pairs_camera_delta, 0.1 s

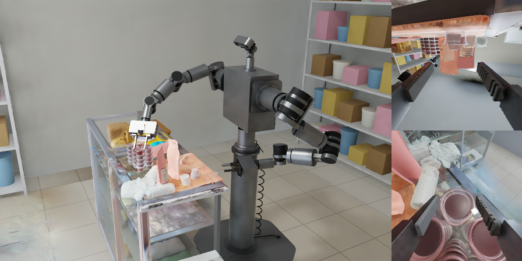R -298 91 1922, -12 88 -46, -99 -6 15, 47. L 153 193 1864, -99 9 -9, 11 34 -93, 55. Camera 877, 0 -94 -34

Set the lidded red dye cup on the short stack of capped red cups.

R: position x=-1 y=+3 z=+1 rotation rx=+0.1 ry=+0.0 rz=-0.1 grip=-5 | L: position x=+0 y=+0 z=+0 grip=-1
